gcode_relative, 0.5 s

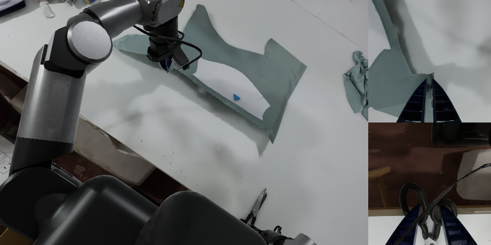R 177 -365 7, 0 0 -100, -1 100 0, 34. L 492 237 130, -7 -25 -97, -95 30 0, 9. Camera 113 88 877, 31 -3 -95, 54 -82 20

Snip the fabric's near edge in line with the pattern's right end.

T1 G91 G1 X1.1 Y0.4 Z-10.0 A0.0 B-0.1 C0.0 S28.5
T2 G91 G1 X0.0 Y0.0 Z0.0 A0.0 B0.0 C0.0 S0.0
